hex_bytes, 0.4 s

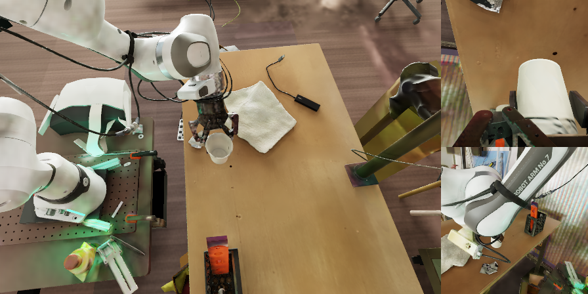R -12 631 310, 14 78 -61, 97 1 23, 61. Camera 825, -1 89 45, 100 1 0

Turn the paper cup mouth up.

9377FF9298047C77F34FB
